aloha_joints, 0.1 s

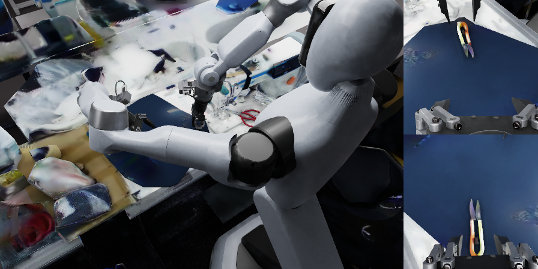R joints -128 -87 79 94 126 -42 5, 419 93 64, 7 16 -98, 91 -41 0, 46. L joints 150 48 -86 -55 -49 -36 79, 484 242 52, -34 -51 -79, -83 56 0, 90. Camera -267 528 1046, 52 -35 -78, -56 -83 0
[2.621, 0.840, -1.505, -0.955, -0.858, -0.625, 1.384, 1.00, -2.238, -1.527, 1.384, 1.639, 2.199, -0.726, 0.091, 0.51]

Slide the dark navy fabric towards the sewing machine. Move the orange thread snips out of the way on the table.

[2.634, 0.847, -1.502, -0.944, -0.856, -0.635, 1.373, 1.00, -2.253, -1.533, 1.378, 1.633, 2.183, -0.717, 0.088, 0.51]
